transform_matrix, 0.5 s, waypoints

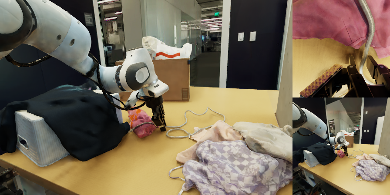R 837 -92 17, 24 -16 -96, 92 35 17, 27. Camera 190 -442 359, 80 53 -27, 53 -84 -6
matrix: -0.311 0.919 0.241 0.837 0.921 0.354 -0.161 -0.092 -0.233 0.172 -0.957 0.017; gripper: 0.027

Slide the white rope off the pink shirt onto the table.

matrix: -0.309 0.919 0.245 0.838 0.922 0.353 -0.158 -0.094 -0.232 0.177 -0.957 0.013; gripper: 0.026
